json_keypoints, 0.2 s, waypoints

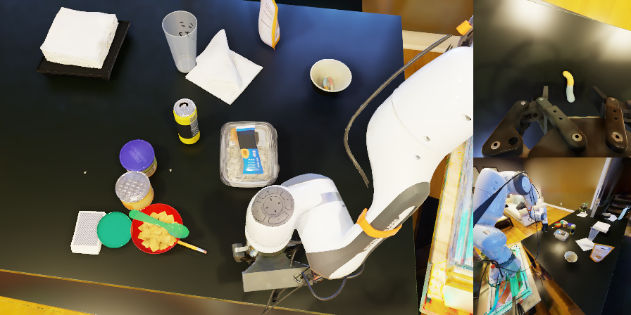R 484 351 24, -2 0 -100, 89 46 -2, 64. Camera 463 601 1011, 16 -43 -89, -93 -36 1
{"arm": {"points": [486.7, 351.3, 144.0, 447.2, 331.5, 24.9, 521.5, 370.1, 23.2]}}

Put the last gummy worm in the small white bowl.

{"arm": {"points": [486.7, 353.1, 135.5, 448.6, 333.9, 15.7, 522.8, 372.6, 15.2]}}
